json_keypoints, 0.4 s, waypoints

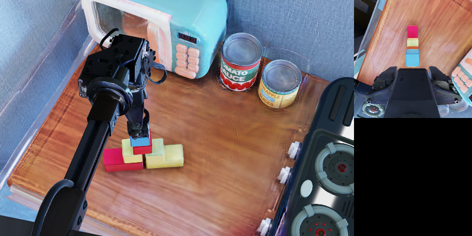R 314 83 164, -1 0 -100, 84 54 -1, 52. Camera 15 -130 862, 41 21 -89, 45 -89 0
{"arm": {"points": [315.1, 83.4, 284.0, 283.6, 64.1, 164.3, 344.1, 102.4, 163.7]}}

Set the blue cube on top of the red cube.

{"done": true}
